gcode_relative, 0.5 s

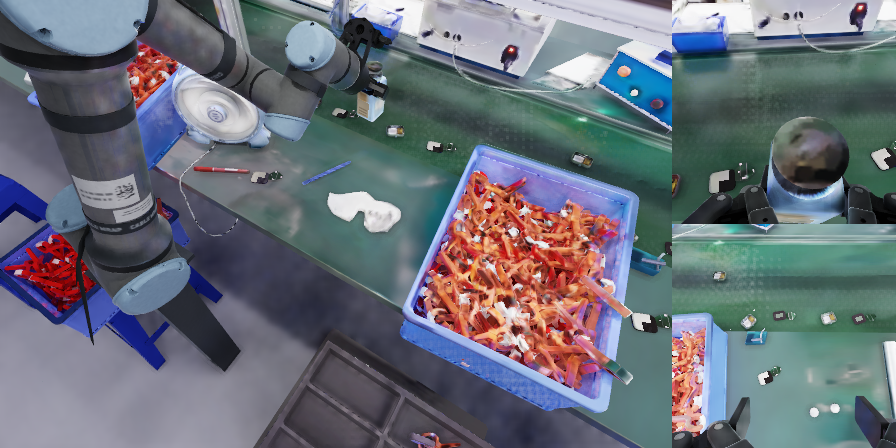R 373 -535 409, 46 0 -89, 2 -100 1, 88. L 596 254 166, 73 -4 -68, -6 -100 -1, 51. Camera -88 -82 698, 48 30 -82, 54 -84 0

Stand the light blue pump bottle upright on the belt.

T2 G91 G1 X1.1 Y0.3 Z-0.7 A0.0 B0.0 C0.0 S11.7
